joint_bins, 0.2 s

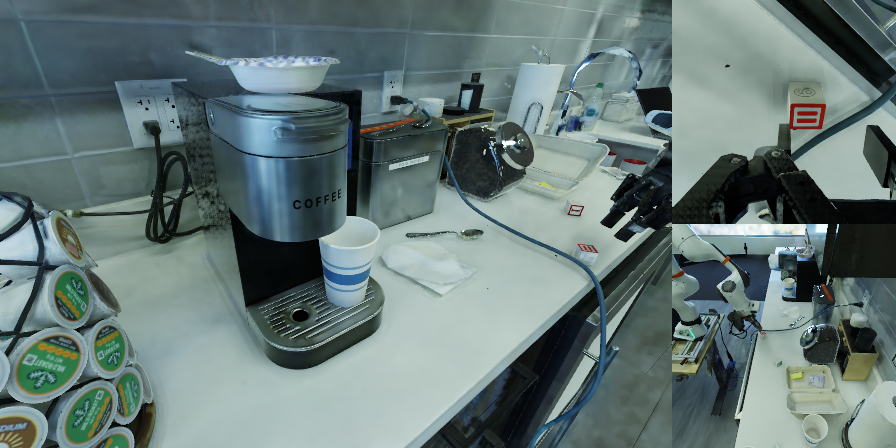R joints -29 -5 10 -146 37 146 -90, 472 -105 85, 25 27 -93, -66 75 4, 52. Camera 334 633 387, 72 -50 -49, -56 -83 1

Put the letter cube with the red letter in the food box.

128 128 128 128 128 129 128 149
